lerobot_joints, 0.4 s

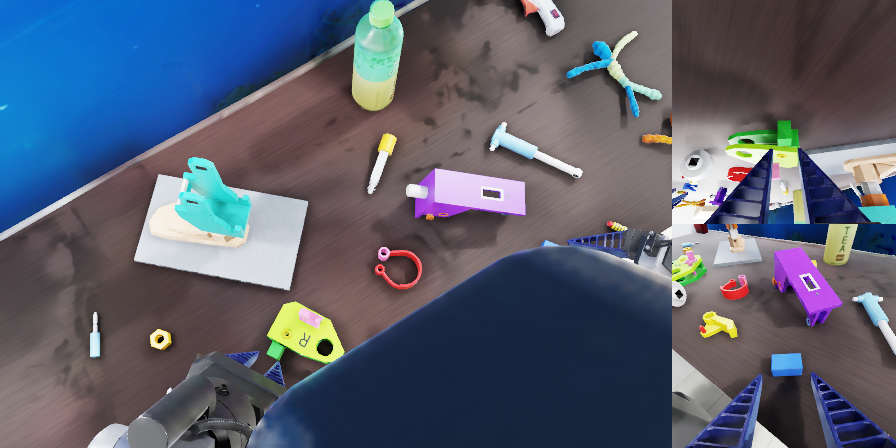R joints 23 -70 47 -75 -28 -57 -80, 147 -373 25, 73 53 -43, 58 -81 0, 50. L joints -1 26 -33 -131 24 81 -76, 241 47 53, 22 -36 -91, 85 52 0, 27. Camera 136 6 878, 25 -15 -96, -52 -85 0
{"right_j1.pos": 22.8, "right_j2.pos": -69.8, "right_j3.pos": 46.9, "right_j4.pos": -74.9, "right_j5.pos": -27.5, "right_j6.pos": -57.1, "right_j7.pos": -79.7, "right_grip.pos": 49, "left_j1.pos": -0.8, "left_j2.pos": 26.4, "left_j3.pos": -32.8, "left_j4.pos": -130.7, "left_j5.pos": 24.4, "left_j6.pos": 80.7, "left_j7.pos": -76.2, "left_grip.pos": 26}

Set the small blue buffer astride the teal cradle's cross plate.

{"right_j1.pos": 20.4, "right_j2.pos": -67.9, "right_j3.pos": 47.6, "right_j4.pos": -72.4, "right_j5.pos": -26.2, "right_j6.pos": -57.7, "right_j7.pos": -78.6, "right_grip.pos": 49, "left_j1.pos": -0.8, "left_j2.pos": 26.4, "left_j3.pos": -32.9, "left_j4.pos": -130.7, "left_j5.pos": 24.4, "left_j6.pos": 80.7, "left_j7.pos": -76.2, "left_grip.pos": 26}
